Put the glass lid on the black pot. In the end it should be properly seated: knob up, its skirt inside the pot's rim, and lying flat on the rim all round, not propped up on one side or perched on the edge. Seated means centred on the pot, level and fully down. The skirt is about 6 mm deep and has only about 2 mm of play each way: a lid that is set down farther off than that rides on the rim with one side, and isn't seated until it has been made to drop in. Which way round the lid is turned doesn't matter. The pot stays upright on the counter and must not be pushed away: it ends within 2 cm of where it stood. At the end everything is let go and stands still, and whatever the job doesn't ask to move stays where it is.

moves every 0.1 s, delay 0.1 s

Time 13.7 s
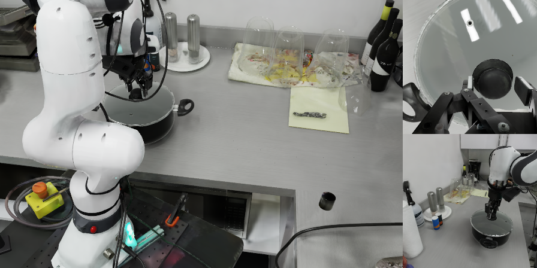C544 R447723530500600501416500555062e444583439

R499501497
R499501498
hold
hold
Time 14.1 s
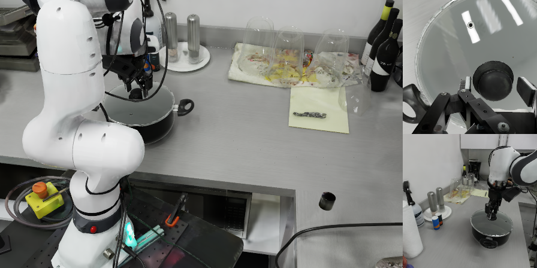C544 R447723530500600500416501555065e444583439

hold
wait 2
R500494500500500500522
R500488500500500500522
R500472500500500500519
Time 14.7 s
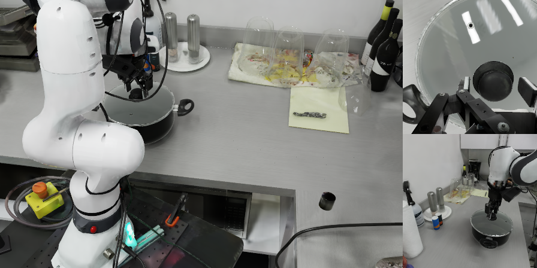C544 R447723530500600499416501555072e443583438

R500456499501500500510
R499443498
R498436496
R497445494
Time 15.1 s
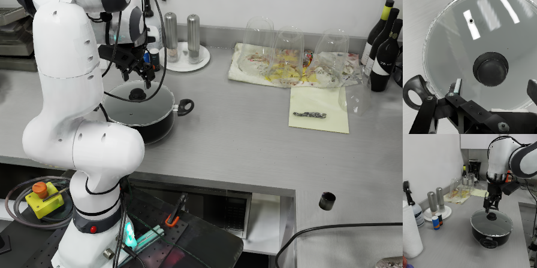C544 R448714531502600499417502555087e443582434

R496458493
R495476493
R495489494
R495496495
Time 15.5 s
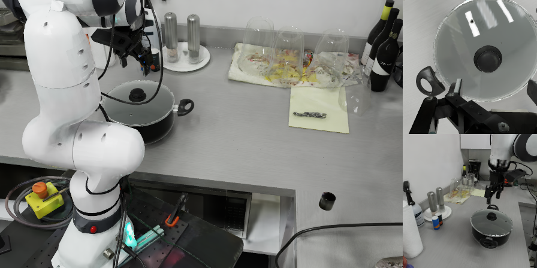C544 R448702531502600499417502556087e441579426

R496498495
R496498495
R497498496
R498498496
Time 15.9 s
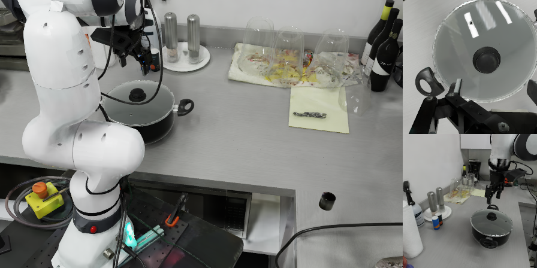C544 R447701531501600499417501556087e441579426

R499498496
R500498496
R501499497
R502500499
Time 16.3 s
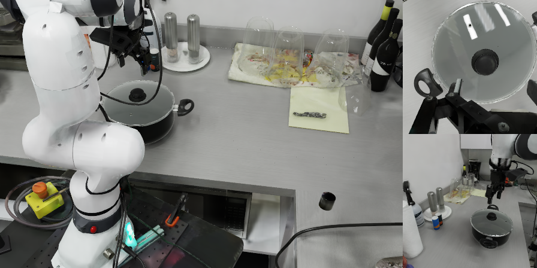C544 R446701530500600500416500555087e441579425

R502500500
hold
hold
hold
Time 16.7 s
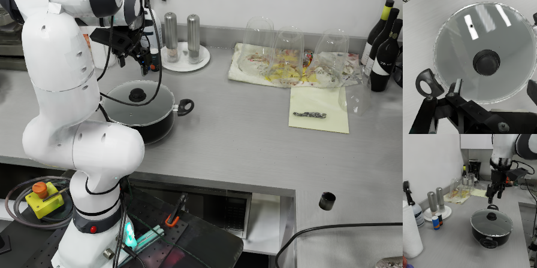C544 R447701529500600500416500555087e441578424

hold
hold
hold
hold
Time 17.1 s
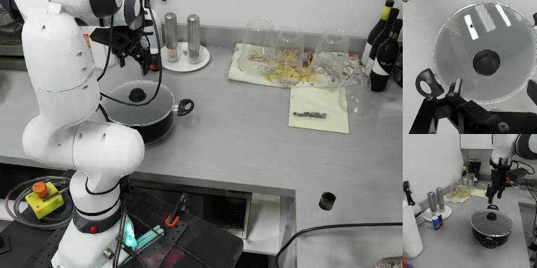C544 R447701529500600500416500555087e441578424

hold
hold
hold
hold
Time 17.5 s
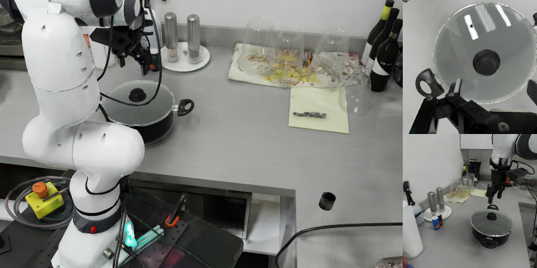C544 R447701529500600500416500555087e441578424

hold
hold
hold
hold
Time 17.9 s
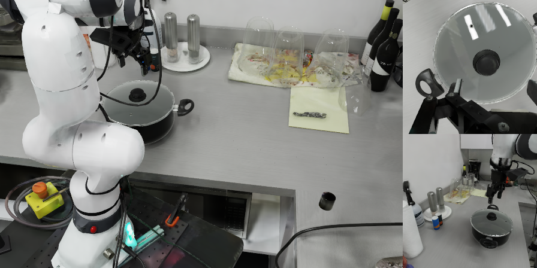C544 R447701529500600500416500555087e441578424

done
